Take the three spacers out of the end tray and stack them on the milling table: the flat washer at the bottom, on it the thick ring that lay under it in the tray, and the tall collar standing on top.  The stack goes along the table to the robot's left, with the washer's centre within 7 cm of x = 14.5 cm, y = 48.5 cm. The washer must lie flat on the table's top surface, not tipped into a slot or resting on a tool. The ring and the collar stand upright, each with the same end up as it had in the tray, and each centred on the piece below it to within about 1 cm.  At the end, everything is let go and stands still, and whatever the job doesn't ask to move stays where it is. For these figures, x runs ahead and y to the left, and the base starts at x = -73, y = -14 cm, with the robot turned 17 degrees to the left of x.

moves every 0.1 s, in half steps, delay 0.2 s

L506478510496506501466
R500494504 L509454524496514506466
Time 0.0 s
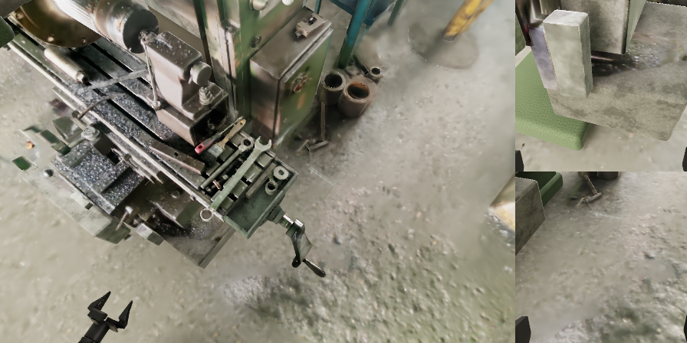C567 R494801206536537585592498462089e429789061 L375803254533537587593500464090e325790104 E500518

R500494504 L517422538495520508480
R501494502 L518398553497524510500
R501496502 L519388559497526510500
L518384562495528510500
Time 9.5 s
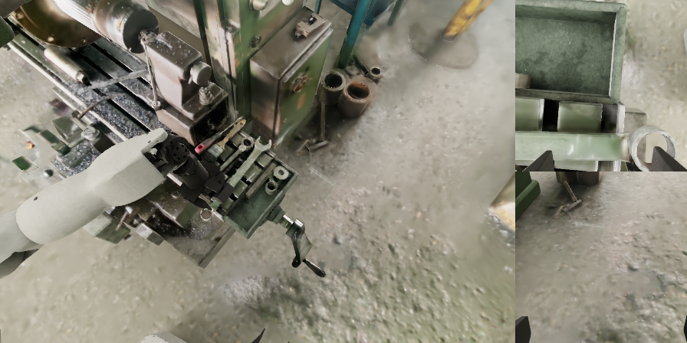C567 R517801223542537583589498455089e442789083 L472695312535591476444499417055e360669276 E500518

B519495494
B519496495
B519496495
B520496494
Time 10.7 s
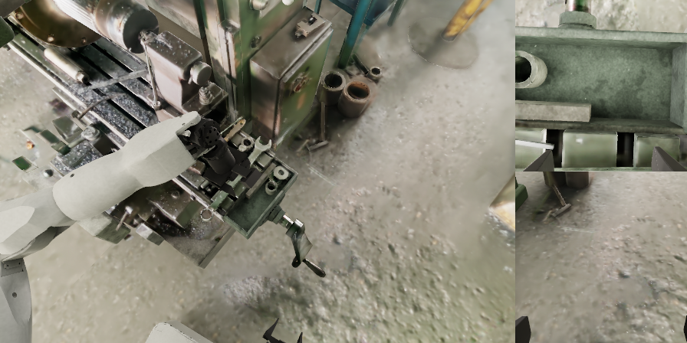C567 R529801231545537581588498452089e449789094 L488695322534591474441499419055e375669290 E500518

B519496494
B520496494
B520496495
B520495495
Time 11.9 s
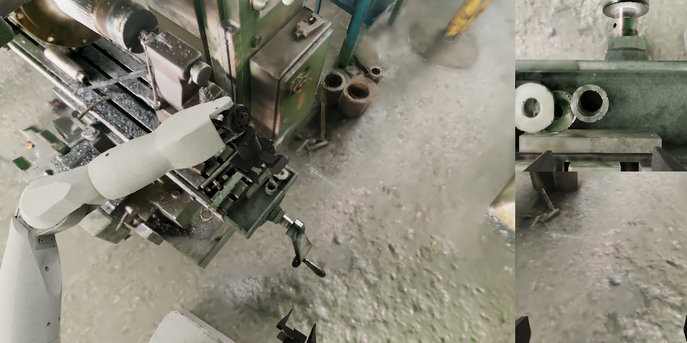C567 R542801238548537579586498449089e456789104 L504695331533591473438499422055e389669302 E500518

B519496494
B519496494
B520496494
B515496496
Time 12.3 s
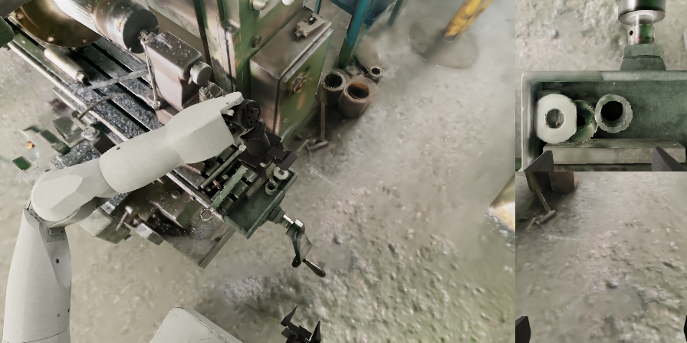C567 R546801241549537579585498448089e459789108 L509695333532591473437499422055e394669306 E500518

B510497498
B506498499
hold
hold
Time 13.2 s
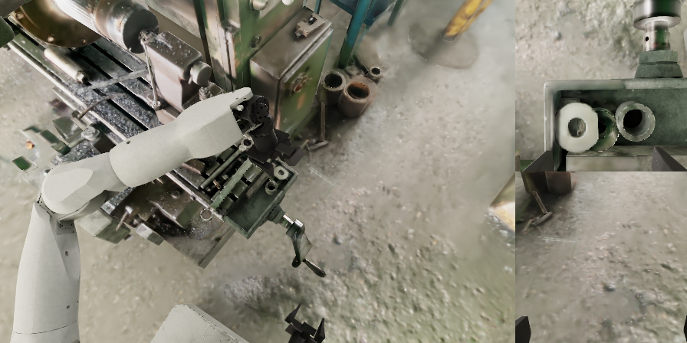C567 R549801243550537578585498447089e461789110 L513695335533591473437499422050e397669310 E500518

L482526474
L485530471
L486524473
L491526485497498499500e485528506
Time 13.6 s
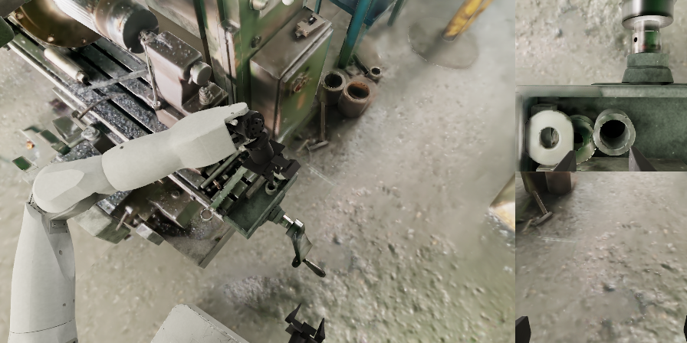C567 R549801243550537578585498447089e461789110 L510700329533591475438501422030e391671311 E500518

L494528490e489530504
L493528492
L495526499
L498524501
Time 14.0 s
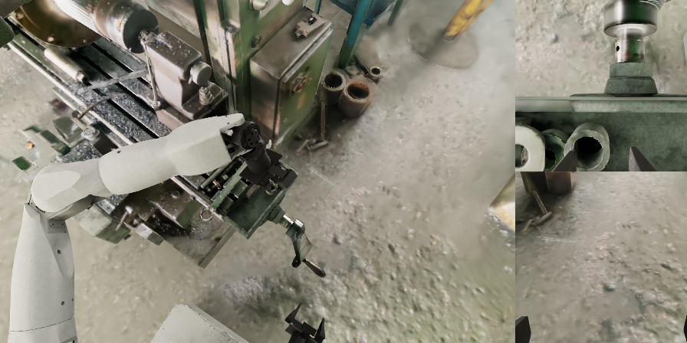C567 R549801243550537578585498447089e461789110 L509703325534590474438501422030e388674312 E500518

L498524501
L498524501
L498522501
L497518499
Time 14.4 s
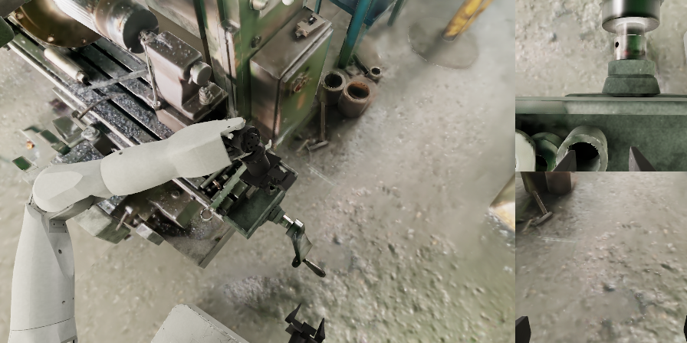C567 R549801243550537578585498447089e461789110 L509707325534590474438501421030e387676312 E500518

L496518500
L497520502
L497516502
L498512501
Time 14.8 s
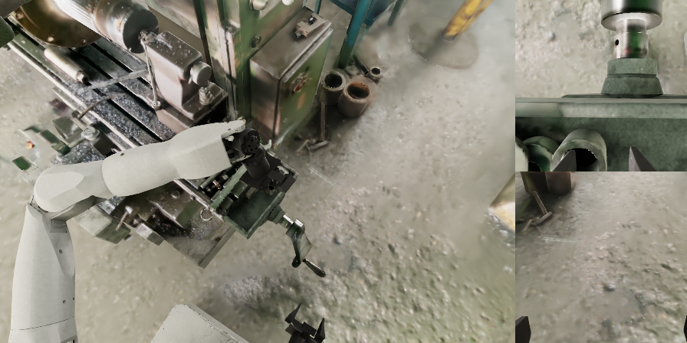C567 R549801243550537578585498447089e461789110 L509709325534590474438500421030e387678312 E500518

L498506501
L498504501
L498504501
L498504501
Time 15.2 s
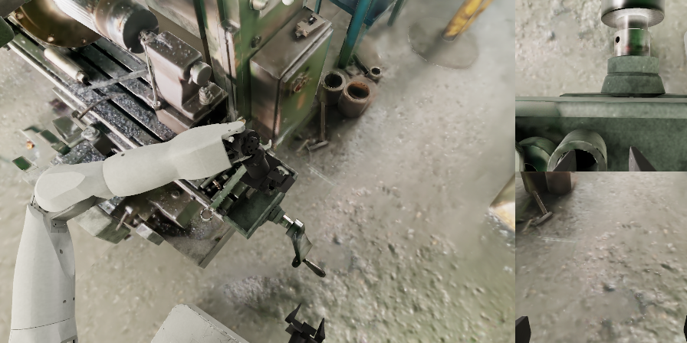C567 R549801243550537578585498447089e461789110 L509711325534590474439500421030e387679312 E500518

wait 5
L495500491
L488500484
L476500472
L469498467
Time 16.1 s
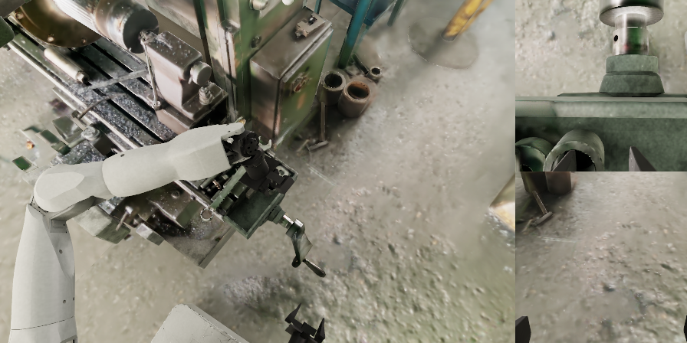C567 R549801243550537578585498447089e461789110 L508712324534590474438501421030e386679312 E500518

L461498458
L459500455
L457502451
L460500452
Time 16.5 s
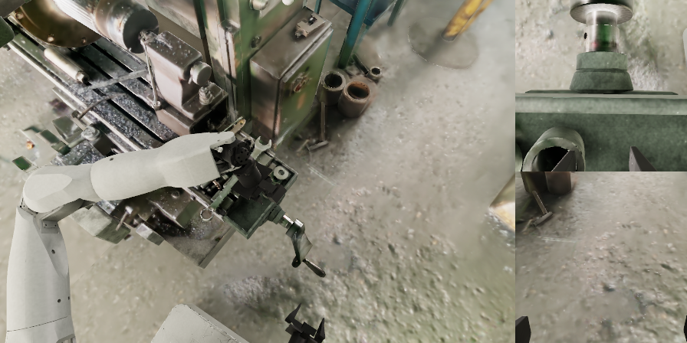C567 R549801243550537578585498447089e461789110 L503711318535590475438502421030e379679312 E500518

L464496459
L469494463
L483482480
L494472494
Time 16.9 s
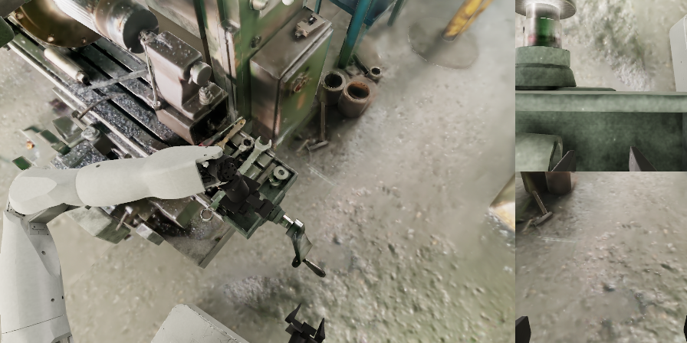C567 R549801243550537578585498447089e461789110 L495713309533591474438500421030e371680311 E500518

L505460504
L507450508
L524454528
L539464542
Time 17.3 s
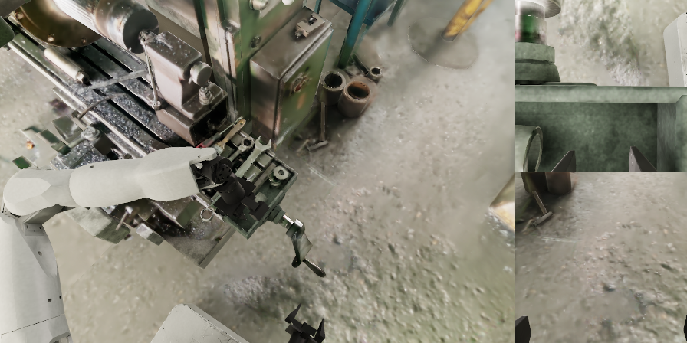C567 R549801243550537578585498447089e461789110 L492711308533591473439499421030e369680311 E500518

L550480552
L551488554
L549496555
L547498551
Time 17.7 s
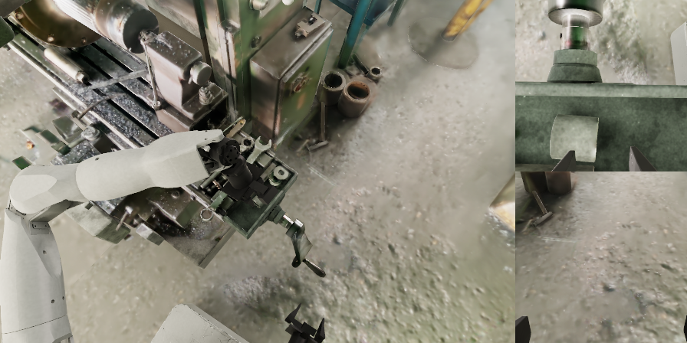C567 R549801243550537578585498447089e461789110 L499704316534590473439499421030e376676311 E500518

L540498544
L534500533
L528500528
L521500520
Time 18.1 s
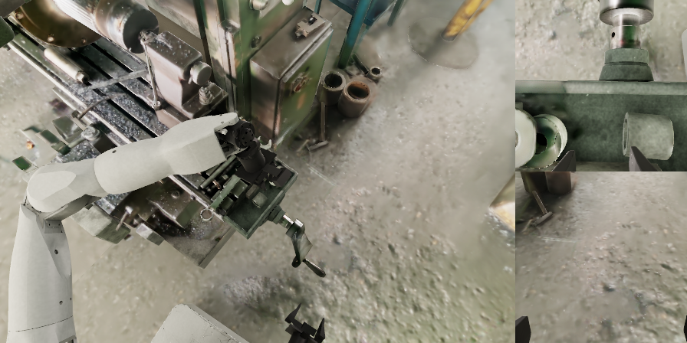C567 R549801243550537578585498447089e461789110 L506703326534590474439500421030e385675312 E500518

L518502515
L514502512
L514504512
L513506511
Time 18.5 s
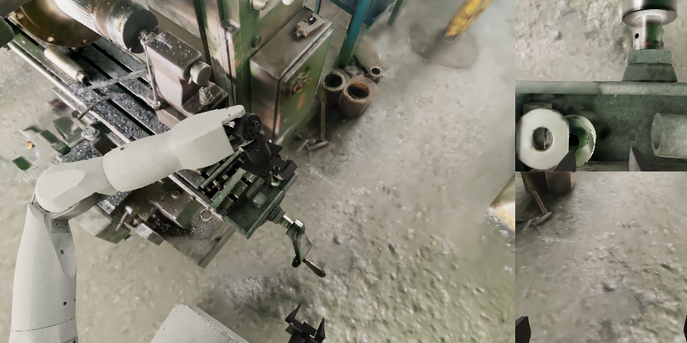C567 R549801243550537578585498447089e461789110 L510703331535590474439501421030e390675312 E500518

L512506509
L512504509
L510502508
L507502503
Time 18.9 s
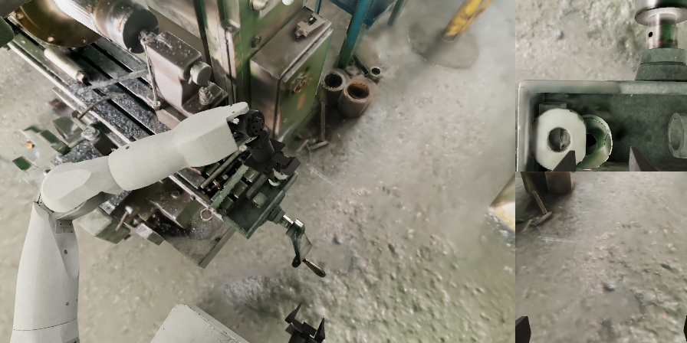C567 R549801243550537578585498447089e461789110 L512704334535590474439501421030e393675312 E500518

L503500498
L503500498
hold
hold
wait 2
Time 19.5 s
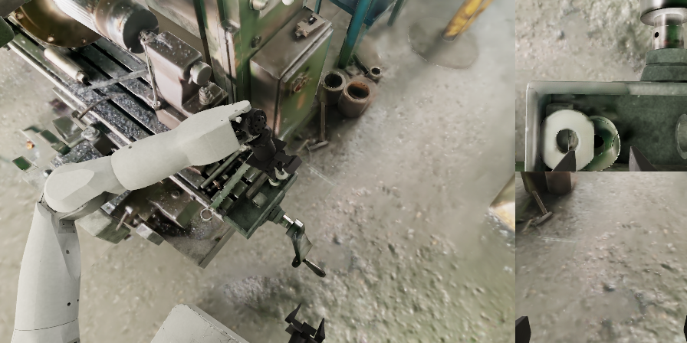C567 R549801243550537578585498447089e461789110 L513704335534590474439501421030e395675312 E500518

hold
hold
L504510500501500502516
L509520499501500502516
L511522498500500500509
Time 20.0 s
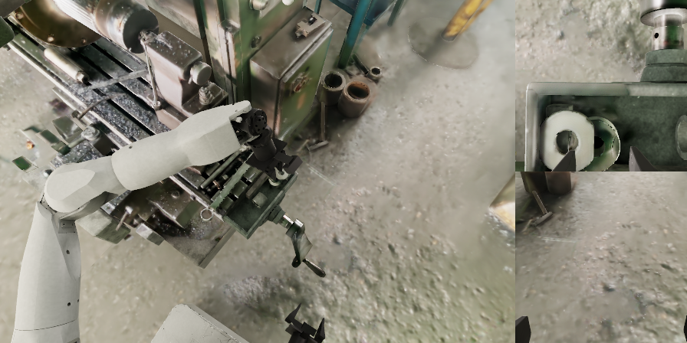C567 R549801243550537578585498447089e461789110 L513704335534590474439500421034e395675312 E500518

L510522497
L504524500
L502526499
L501526497
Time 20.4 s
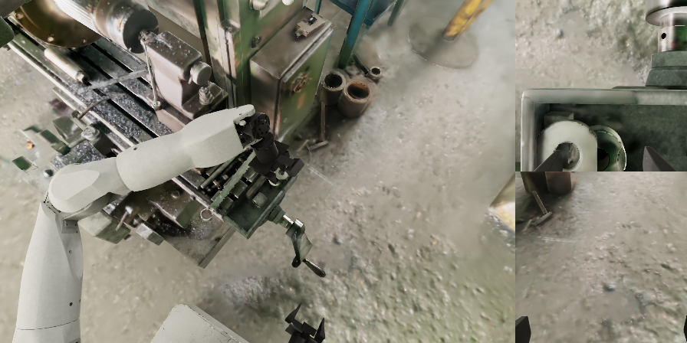C567 R549801243550537578585498447089e461789110 L515708335534591474439500421045e396677312 E500518

L499526498e500528504
L495516491e495524503
L491510485
L485506479
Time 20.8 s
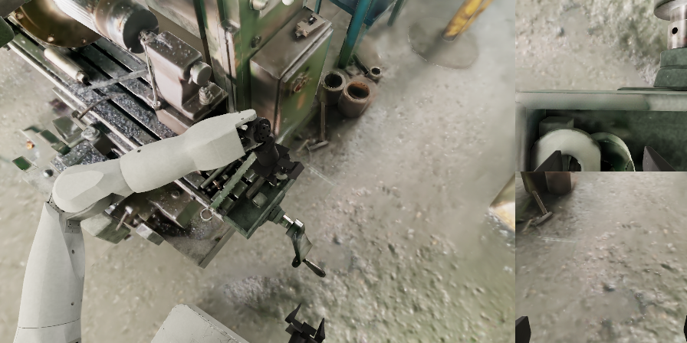C567 R549801243550537578585498447089e461789110 L516713334534591475439501421045e396680312 E500518

L482502478
L482502478
L483502480
L487490487
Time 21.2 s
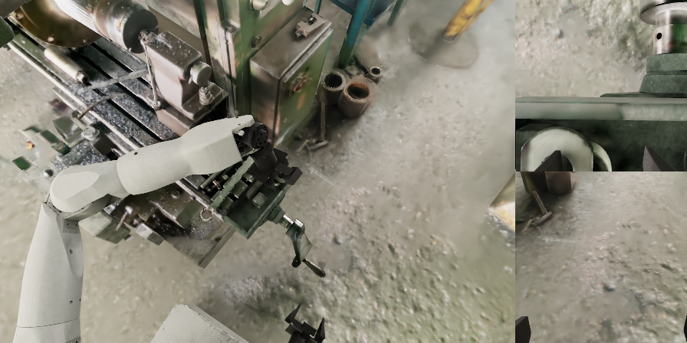C567 R549801243550537578585498447089e461789110 L514713331534591475438502421046e394681312 E500518

L493476492
L497468499
L499466498
L507468512
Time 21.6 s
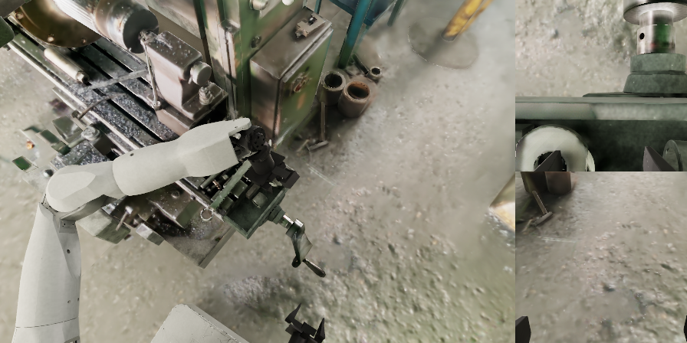C567 R549801243550537578585498447089e461789110 L512713329533591474438500421046e392681313 E500518

L514476520
L518484519
L511492507
L509496507
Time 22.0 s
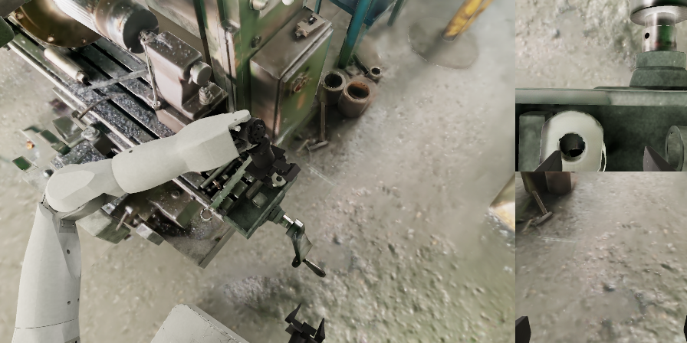C567 R549801243550537578585498447089e461789110 L513708331534590474439499421046e393679312 E500518

L508496509
L510496513
L511496510
L511498510
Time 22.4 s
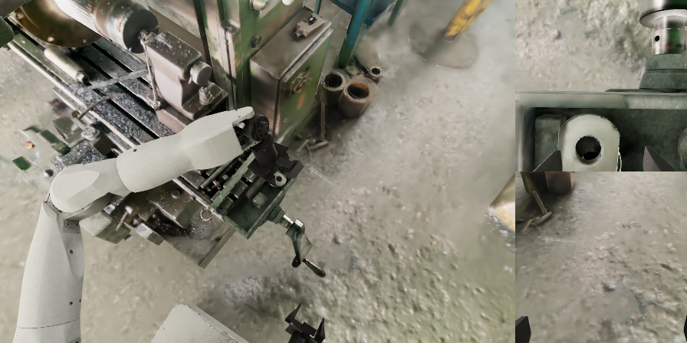C567 R549801243550537578585498447089e461789110 L514708333534590473439499421046e396679312 E500518

L507498508
L503498505
hold
hold
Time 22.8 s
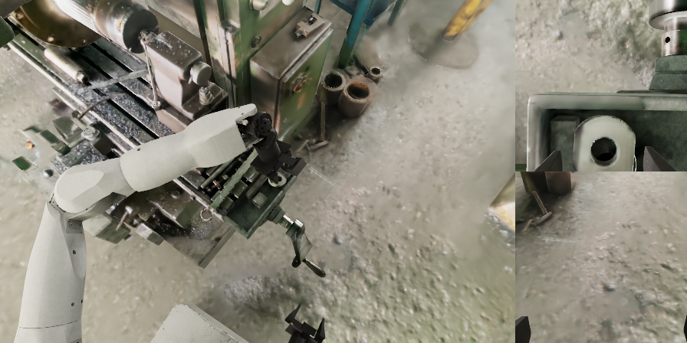C567 R549801243550537578585498447089e461789110 L516708335534590473439499421046e398679312 E500518

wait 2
L501508497500500500510
L502516496500500500510
L502520496500500500506
L501518497
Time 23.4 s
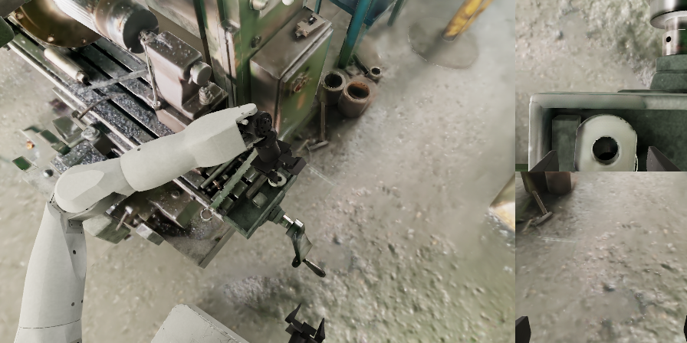C567 R549801243550537578585498447089e461789110 L516708335534590473439500421052e398679312 E500518

L501516497
L499518498
L499518498
L499518498
